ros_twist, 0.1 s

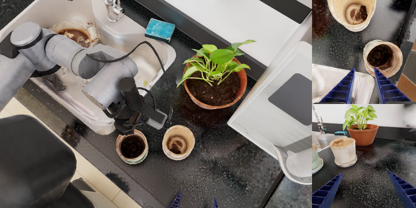R 260 -317 86, 88 43 -19, 44 -90 1, 102. L 307 -41 131, -1 -22 -98, -96 -26 6, 42. Camera 174 -227 971, 26 21 -94, 62 -78 0

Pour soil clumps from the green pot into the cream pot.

right_twist: {linear: {x: 0.000, y: 0.000, z: 0.000}, angular: {x: 0.00, y: 0.00, z: 0.00}}
right_gripper: {position: 0.103}
left_twist: {linear: {x: -0.016, y: -0.032, z: -0.126}, angular: {x: -0.06, y: 0.06, z: 0.01}}
left_gripper: {position: 0.042}
